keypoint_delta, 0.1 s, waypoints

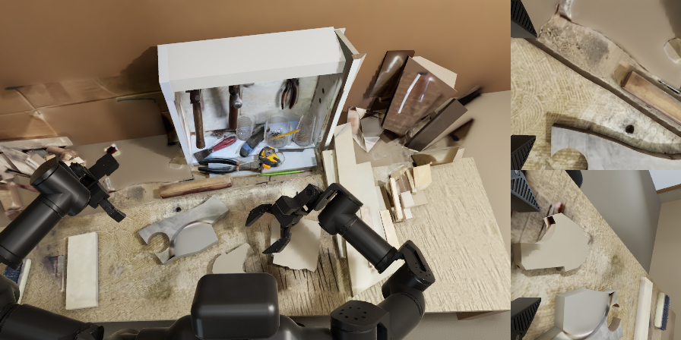R 0 1144 369, -70 58 -43, -52 0 86, 100. L -448 1101 468, 10 99 9, 68 0 -74, 108. Camera 1223, 0 88 48, 100 -1 0

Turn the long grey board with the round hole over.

R500490502505500494495500506 L500500500498501503503501497
